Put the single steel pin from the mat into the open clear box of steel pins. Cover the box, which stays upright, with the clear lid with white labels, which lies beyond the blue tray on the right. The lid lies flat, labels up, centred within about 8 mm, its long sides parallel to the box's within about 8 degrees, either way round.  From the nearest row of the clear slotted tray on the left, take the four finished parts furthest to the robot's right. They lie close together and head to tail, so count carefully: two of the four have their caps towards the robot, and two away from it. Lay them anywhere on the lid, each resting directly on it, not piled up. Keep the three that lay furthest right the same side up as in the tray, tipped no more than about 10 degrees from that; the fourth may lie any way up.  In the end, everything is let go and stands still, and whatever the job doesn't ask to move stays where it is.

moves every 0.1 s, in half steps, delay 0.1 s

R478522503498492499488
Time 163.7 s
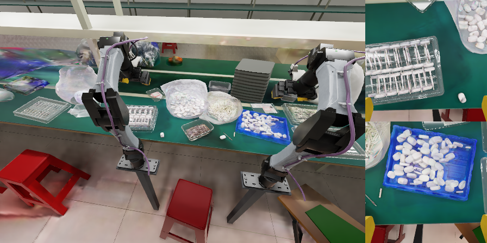C545 R617602387506589546599501486093 L438598413504586551599506484093

R458542505496484499488
R452546506496482499494
R446538508501480498484
R445532513507480496484
R438540511505478494492
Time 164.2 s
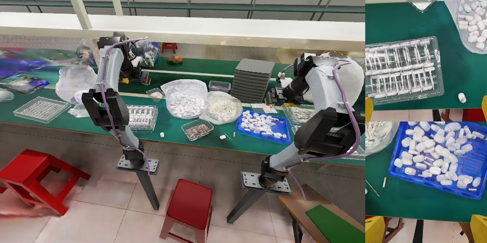C545 R609613387500592538600502497070 L438598413504586551599506484093

R455528512507484496500
R456530514507484496484
R454534514507484496484
R440542514505478496492
R454530514506484498500
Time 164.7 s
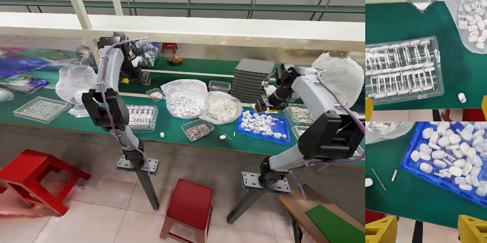C545 R597624387496594534599500512051 L438598413504586551599506484093

R455530516506484498484
R451536517504484499484
R440550516501478498492
R452542515502484499500
R453546517500484500485
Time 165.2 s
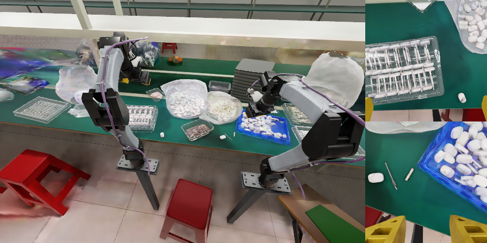C545 R587633388492595531596500527036 L438598413504586551599506484093

R450550520499484498485
R437560519498478499491
R450550515498484499500
R457552515498484501492
R457558515500482500493
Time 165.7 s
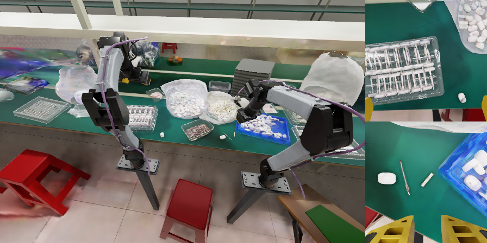C545 R577643389489596526592500539018 L438598413504586551599506484093

R452570513498478499500
R457560511498478499500
R466550512500480500500
R474542512502480501500
R475542508501480502500
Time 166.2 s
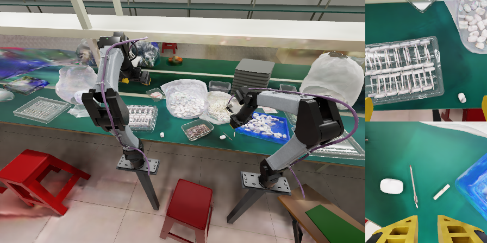C545 R571655391488597521588500548013 L438598413504586551599506484093

R476540505499482502500
R476532503499482502500
R477526501499484502500
R479524498499484502500
R480524498497486503500
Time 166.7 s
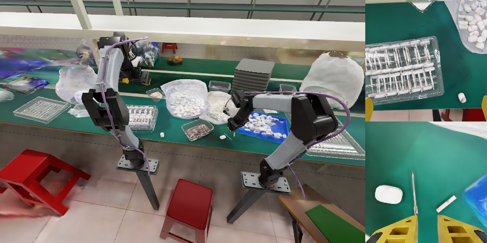C545 R569661392488597520585499553013 L438598413504586551599506484093

R480526496497486503500
R480526496497486503500
R481520493497488505500
R484514495497490505500
R486508494497490505500
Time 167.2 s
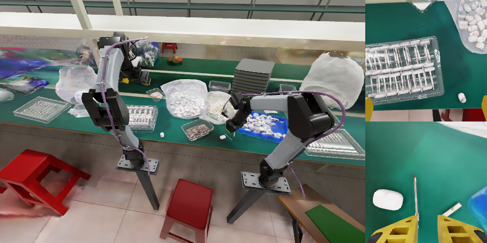C545 R568664392488597520583499556013 L438598413504586551599506484093

R486508494497492505500
R487508491497492503500
R487508491497492503500
R489508493497492503500
R492506494497494503500
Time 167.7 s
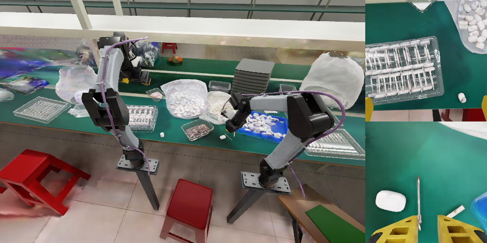C545 R567664392486597519582500558013 L438598413504586551599506484093

R495502497
hold
hold
hold
hold
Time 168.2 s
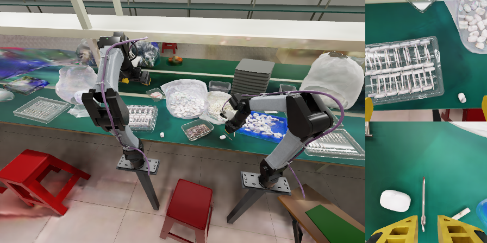C545 R567665391484597518580502559013 L438598413504586551599506484093

R503516491500504500500
R504528484
R505530482500506500500
R501524491502506499500
R499518502504508501500
R500518506506508500500
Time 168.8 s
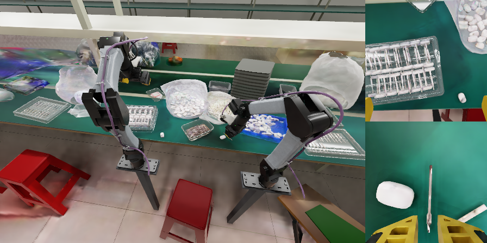C545 R567670388485598516580503560013 L438598413504586551599506484093

R502514506504508501500
R504514505502508499500
R504514507502508499500
R504516507502508499500
R505518503502508499500
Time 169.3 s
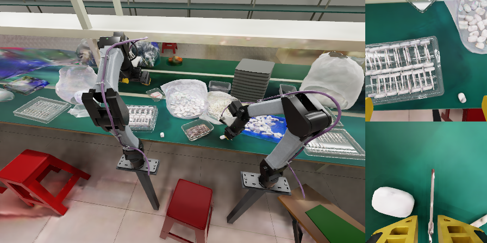C545 R567674388484597517580502560013 L438598413504586551599506484093

R506514505502508499500
R506512505502508499500
R506512505502508499500
R506512505502508499500
R505512503502508499500
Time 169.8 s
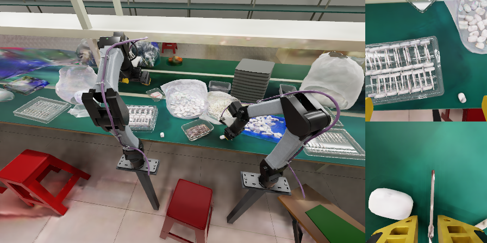C545 R567674388484597517580502560013 L438598413504586551599506484093

R505512503502508499500
R506512500499508498500
R506512500499506498500
R506512498499506498500
R508512498
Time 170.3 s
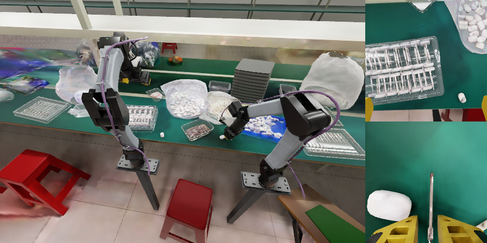C545 R566674388484597518581502559013 L438598413504586551599506484093

R508512498
R508512498
R508512498
R508512498
R503510497498502499500
R501506498498500499500
R501506498498500499486
R501506498498500499486
R503506495
R502506493
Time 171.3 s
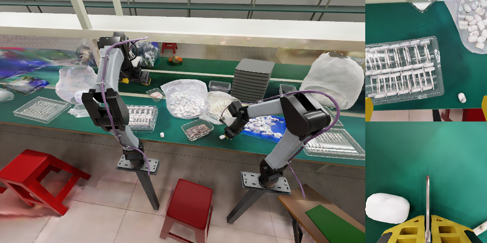C545 R566674389484597519581502559002 L438598413504586551599506484093

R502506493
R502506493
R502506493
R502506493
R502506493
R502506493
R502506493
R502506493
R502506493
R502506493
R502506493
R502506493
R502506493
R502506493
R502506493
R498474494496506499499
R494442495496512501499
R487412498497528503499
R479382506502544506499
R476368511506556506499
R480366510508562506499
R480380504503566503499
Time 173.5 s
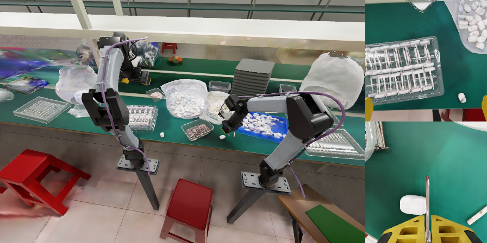C545 R560662390483597520589506545001 L438598413504586551599506484093

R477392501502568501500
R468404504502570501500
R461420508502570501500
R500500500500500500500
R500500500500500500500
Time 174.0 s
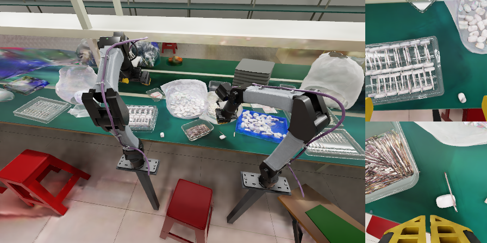C545 R549647391486596525598510517000 L438598413504586551599506484093

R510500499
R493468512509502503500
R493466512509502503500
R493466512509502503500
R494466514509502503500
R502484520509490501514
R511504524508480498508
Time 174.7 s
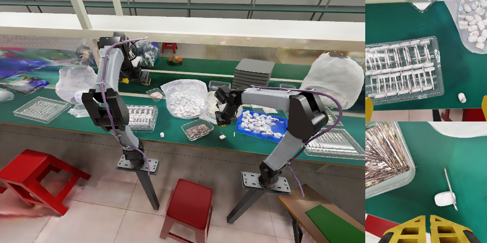C545 R550651390487597522598509518001 L438598413504586551599506484093

R520524525504472493507
R522536525501470491500
R522542518500472492500
R516532510500478494500
R514526506501480496506
